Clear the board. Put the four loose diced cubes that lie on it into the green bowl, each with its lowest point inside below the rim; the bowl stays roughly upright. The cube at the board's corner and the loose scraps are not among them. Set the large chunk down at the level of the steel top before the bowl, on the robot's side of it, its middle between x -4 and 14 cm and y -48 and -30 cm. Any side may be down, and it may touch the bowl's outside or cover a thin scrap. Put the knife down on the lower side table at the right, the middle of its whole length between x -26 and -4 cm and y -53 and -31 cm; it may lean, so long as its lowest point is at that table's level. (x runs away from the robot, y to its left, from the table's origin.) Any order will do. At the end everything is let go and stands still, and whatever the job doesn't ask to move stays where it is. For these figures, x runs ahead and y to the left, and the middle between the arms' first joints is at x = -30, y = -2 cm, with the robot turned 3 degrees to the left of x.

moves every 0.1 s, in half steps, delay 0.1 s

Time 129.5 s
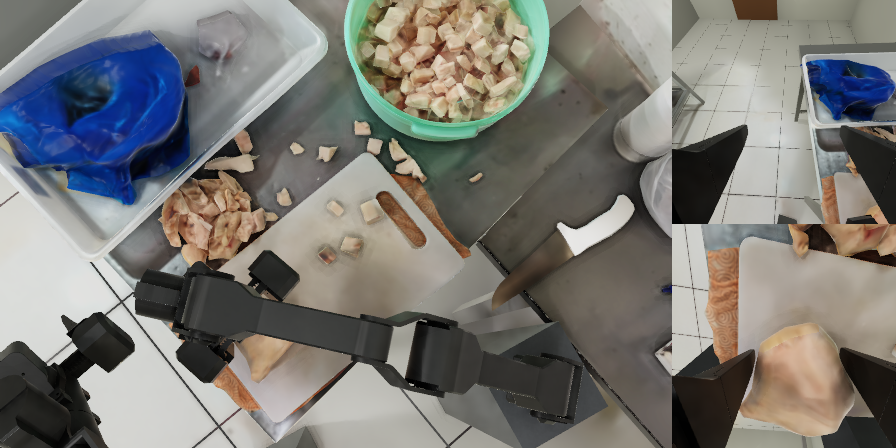C580 R470777264505600498566499575075 L415722255450565557575500566086

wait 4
R521500508500518500490
R540500517500538500490
R566500527500562500490
R578498531500576500490
R586500532500584500490
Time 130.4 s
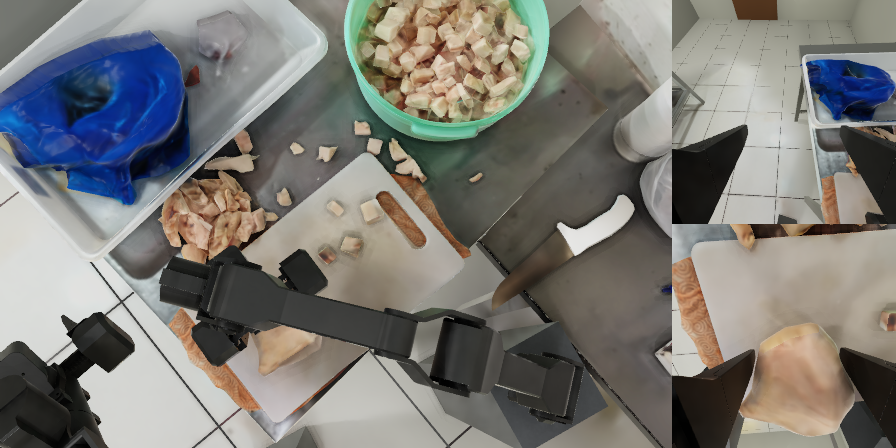C580 R480777267504600498585498553075 L415722255450565557575500566086

R586500532500586500490
R589500534500586500490
R589498534500584500490
R589500534500584500490
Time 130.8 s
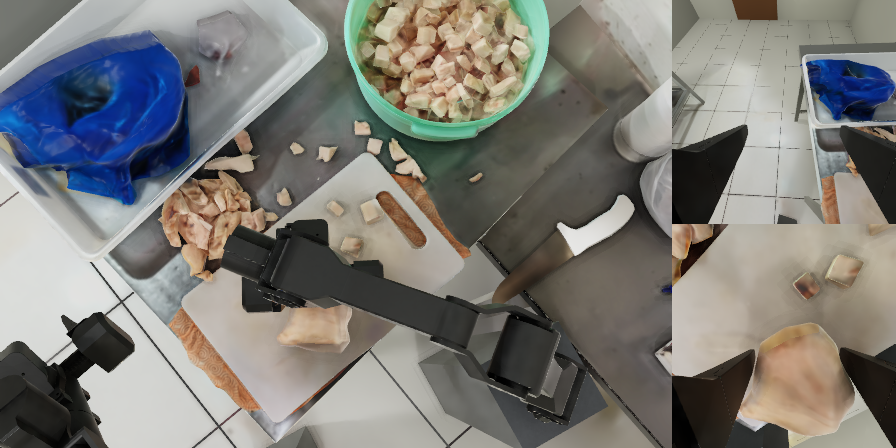C580 R499776275504600497599496489075 L415722255450565557575500566086

R589500534500586500490
R587500534500586500490
R586498532500584500490
R586498532500584500490
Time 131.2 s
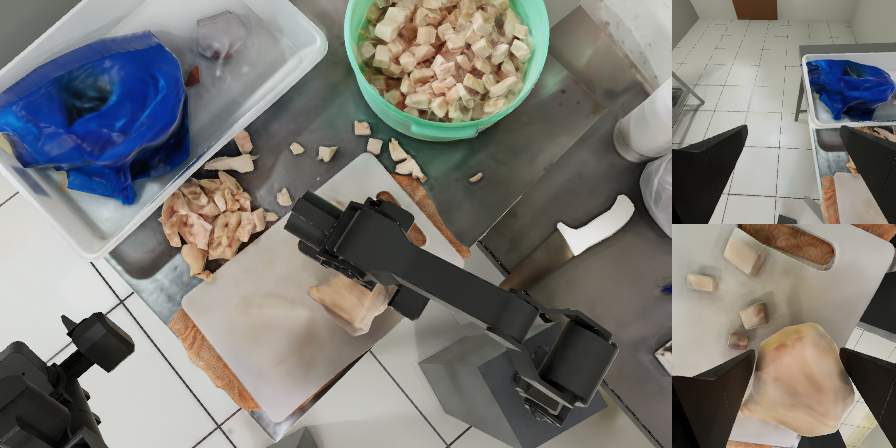C580 R515775280503600497580495440075 L415722255450565557575500566086

R586500532500584500490
R589500534500584500490
R587500534500584500490
R589500536500586500490
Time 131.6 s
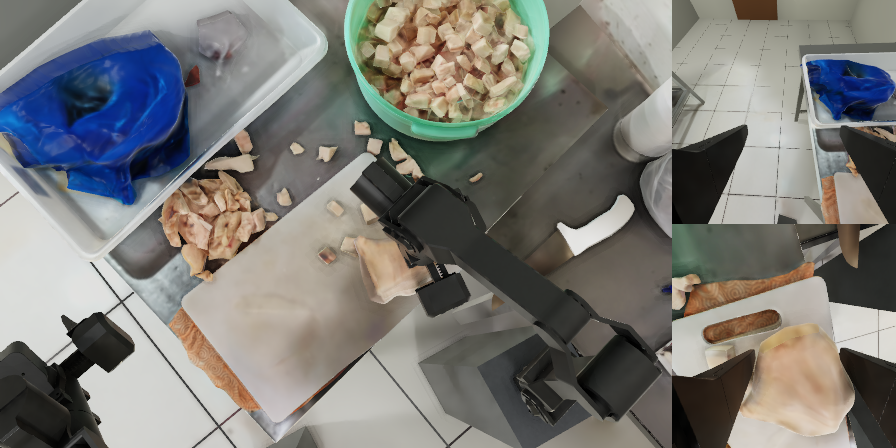C580 R534775288502600496527496404075 L415722255450565557575500566086

R589500538500584500490
R594500543500584500490
R596500549500584500490
R599504559500580500490
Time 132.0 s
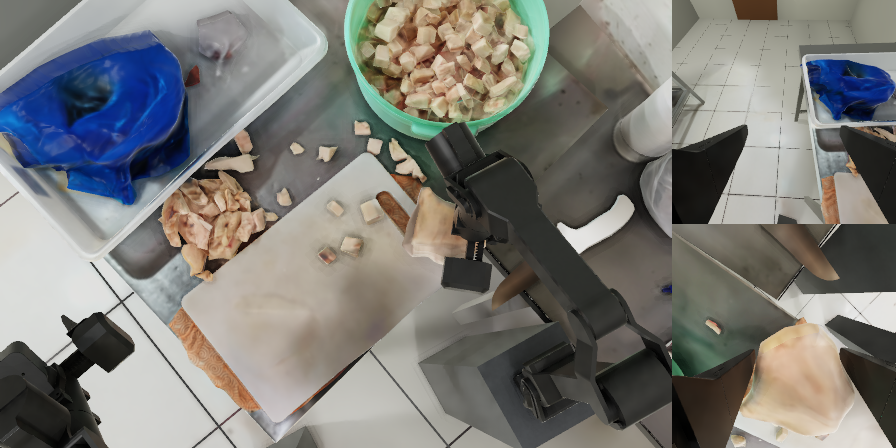C580 R550775295501600496475496403075 L415722255450565557575500566086

R601504571500576500490
R593508586500554500490
R586510595502536500490
R560530586500520500490
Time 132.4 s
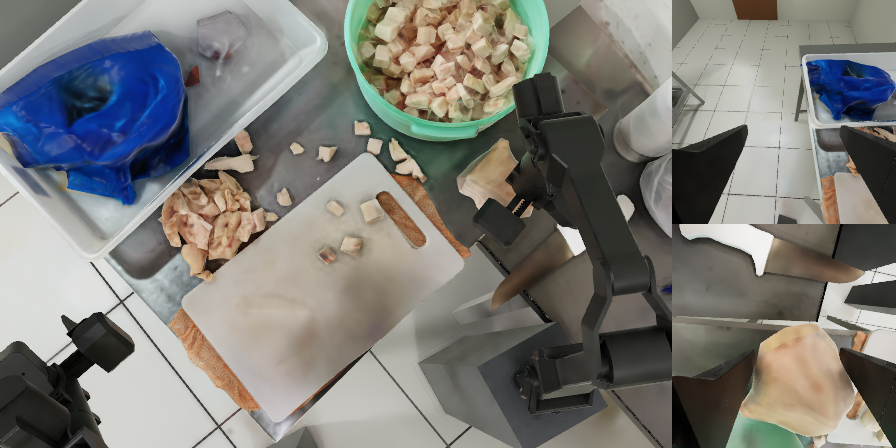C580 R570777312500600496433497426075 L415722255450565557575500566086

R545550575500514500490
R517552544500506500490
R502544520
R496532502
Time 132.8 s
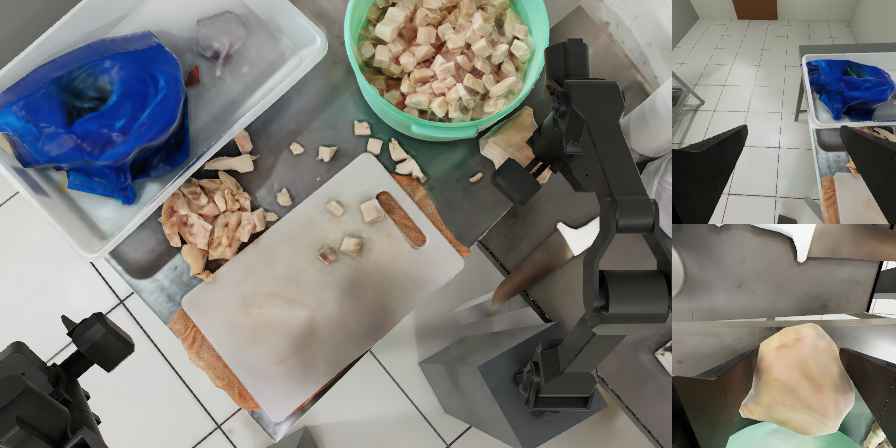C580 R576785322500600496429497430075 L415722255450565557575500566086

R500524500
R500512500
R500506500
hold
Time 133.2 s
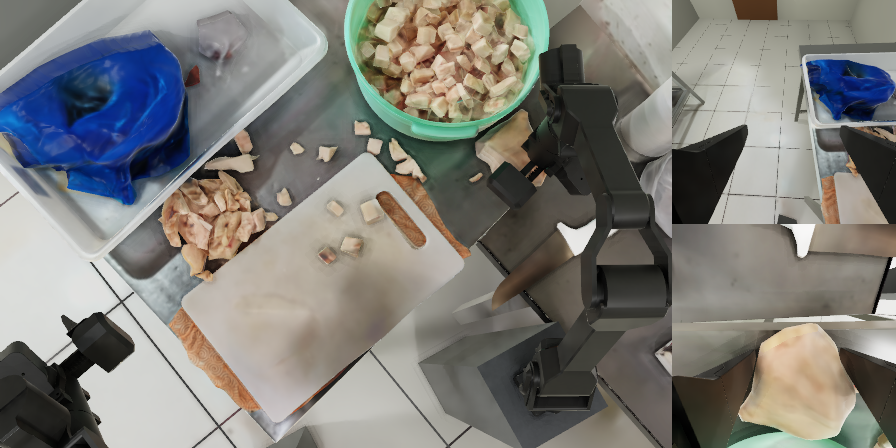C580 R576788322499600496429497429075 L415722255450565557575500566086

hold
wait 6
R500504500500500500514
R500504500500500500512
R500502500498500500510
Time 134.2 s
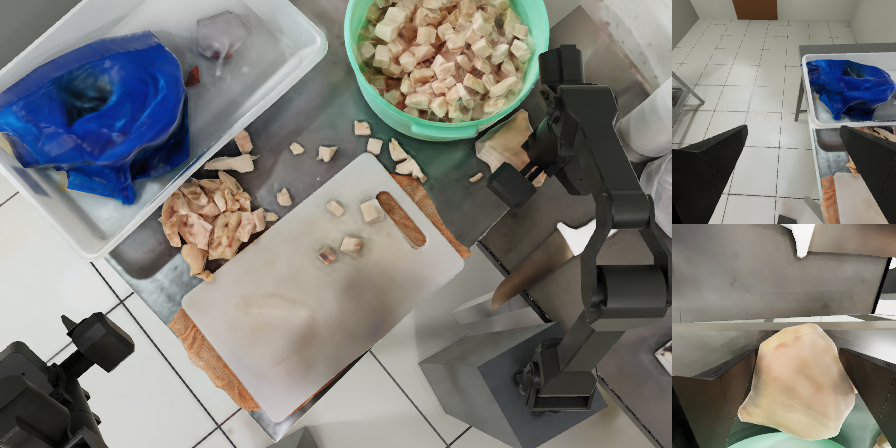C580 R575789322499600496429497429089 L415722255450565557575500566086

hold
hold
hold
hold
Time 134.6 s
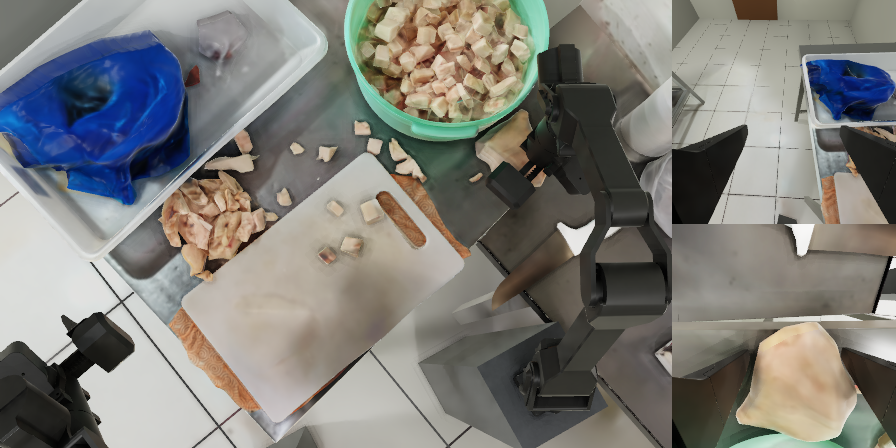C580 R575789322499600495429496429086 L415722255450565557575500566086

R502472498
R502444498
R496412486502488500500
R492398469500476500500
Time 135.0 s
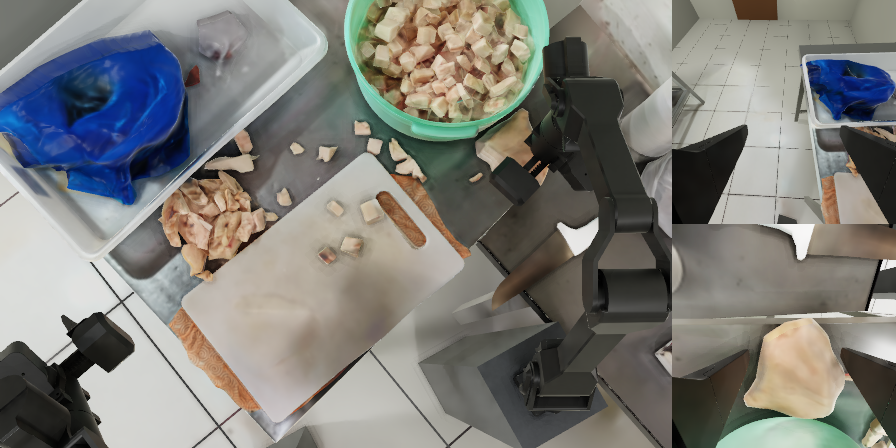C580 R576782322499600496430497429086 L415722255450565557575500566086

R479430442500448500460
R467468421500428500460
R460492414500418500465
R462494414500418500487
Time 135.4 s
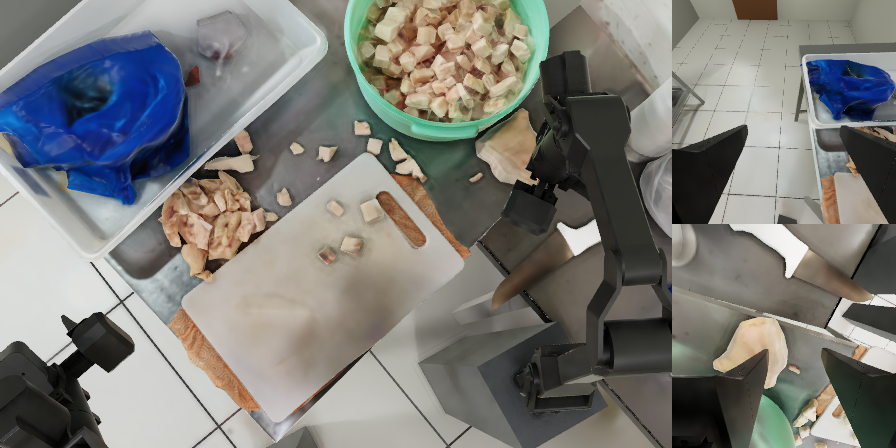C580 R571770310500600496462496408039 L415722255450565557575500566086

R459498422500418500507
R454500433498416500500
R448502450498416500500
R445504460500418500500
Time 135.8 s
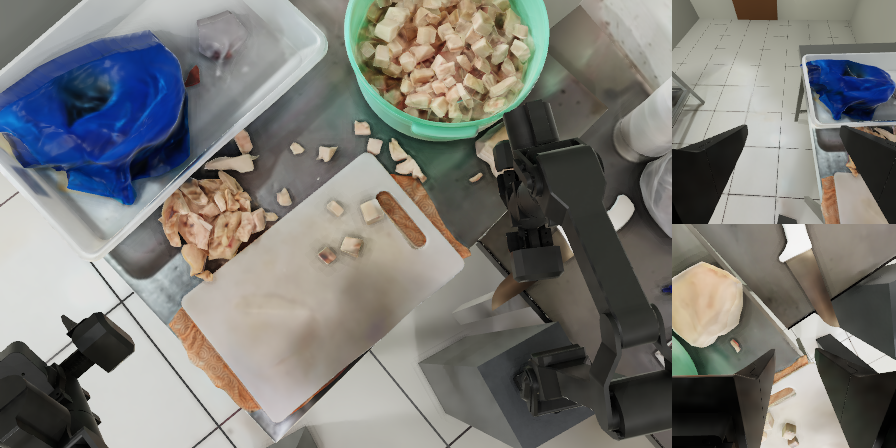C580 R562769296500600496518496402037 L415722255450565557575500566086

R439504475500418500500
R436504485500418500500
R431506496500418500500
R428508502500418500500
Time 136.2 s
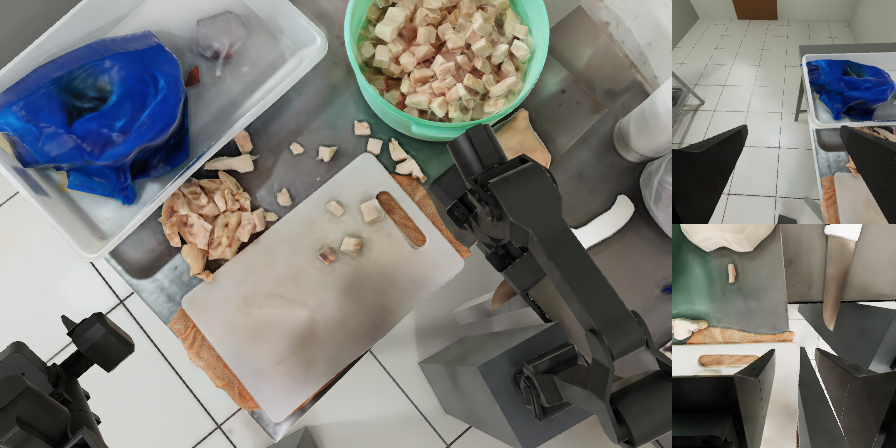C580 R551770291501600496569497427037 L415722255450565557575500566086

R425510511500416500500
R423510517500416500500
R422510523500418500500
R420510523498418500500
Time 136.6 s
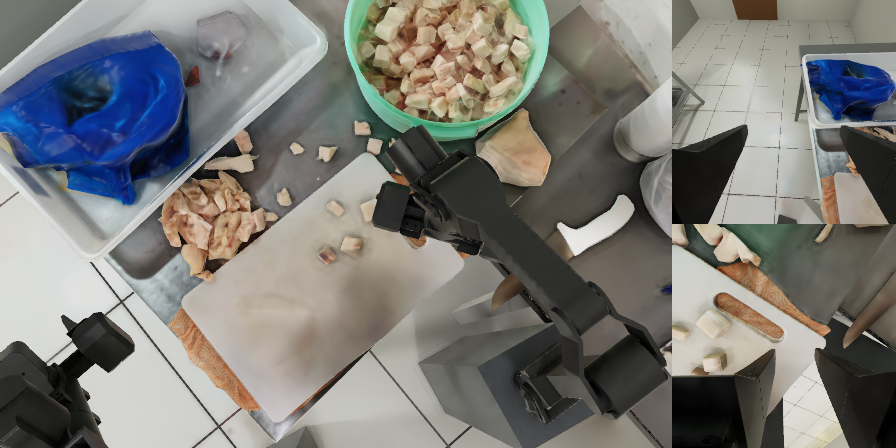C580 R534772295502600497599498484037 L415722255450565557575500566086

R420510521498418500500
R420510523500416500500
R422510523500416500500
R422510523500418500500
